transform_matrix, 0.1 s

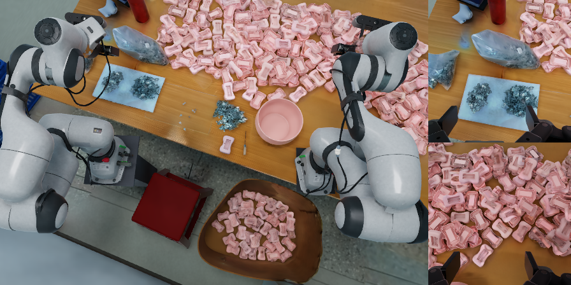R 337 -481 351, 40 -4 -92, -18 -98 -4, 84. L 307 421 342, 40 0 -92, -7 -100 -3, 90. Camera -248 -21 1293, 24 1 -97, 5 -100 0
right matrix: 0.900 -0.176 0.399 0.337 -0.176 -0.984 -0.038 -0.481 0.399 -0.036 -0.916 0.351; gripper: 0.084
left matrix: 0.915 -0.067 0.399 0.307 -0.073 -0.997 -0.001 0.421 0.398 -0.028 -0.917 0.342; gripper: 0.090

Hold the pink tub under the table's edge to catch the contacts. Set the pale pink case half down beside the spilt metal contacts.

right matrix: 0.887 -0.260 0.382 0.327 -0.264 -0.964 -0.044 -0.465 0.379 -0.062 -0.923 0.343; gripper: 0.080
left matrix: 0.919 -0.066 0.388 0.284 -0.065 -0.998 -0.017 0.386 0.388 -0.010 -0.922 0.331; gripper: 0.084
